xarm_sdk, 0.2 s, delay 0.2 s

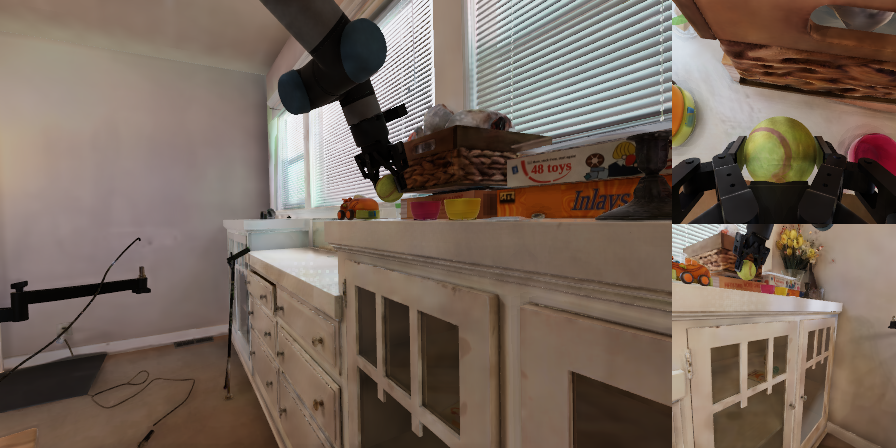R 801 27 74, 42 -6 -91, -13 -99 0, 59. Camera 233 -449 14, 65 76 -3, 76 -65 -3
arm.set_servo_cartesian([801.0, 27.2, 73.9, 179.9, -24.8, -7.2])
arm.set_gripper_position(591)

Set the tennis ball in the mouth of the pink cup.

arm.set_servo_cartesian([791.3, -14.7, 80.7, 179.8, -24.9, -7.2])
arm.set_gripper_position(188)
